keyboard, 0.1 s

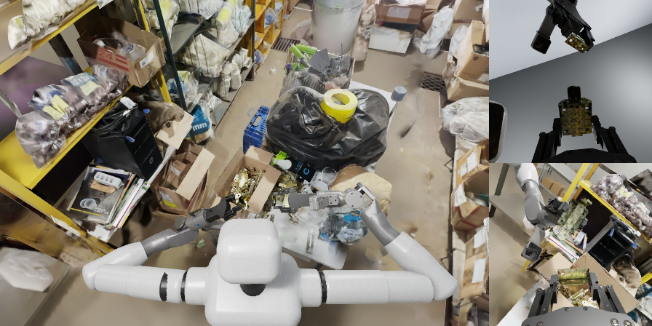R 100 895 442, -98 18 6, -5 -57 82, 39. L -36 874 427, 80 -58 13, -3 17 98, 40. Camera 1185, -1 83 56, 100 1 0

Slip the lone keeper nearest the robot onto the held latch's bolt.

R> a6 r11 w1 k2 j3 x39 L> x40
